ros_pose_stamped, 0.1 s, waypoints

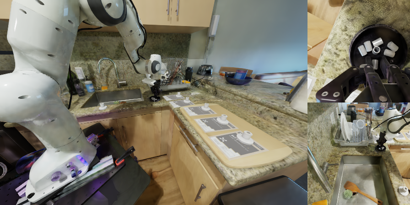R 626 60 190, 0 0 -100, 13 99 0, 19. Camera 41 -440 534, 66 60 -46, 66 -75 -2
pose: {position: {x: 0.6257, y: 0.0595, z: 0.1899}, orientation: {x: 0.066, y: 0.998, z: 0.001, w: 0.001}}
gripper: {position: 0.0187}

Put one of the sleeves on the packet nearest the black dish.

pose: {position: {x: 0.6298, y: 0.0589, z: 0.1899}, orientation: {x: 0.068, y: 0.998, z: 0.000, w: 0.001}}
gripper: {position: 0.0000}
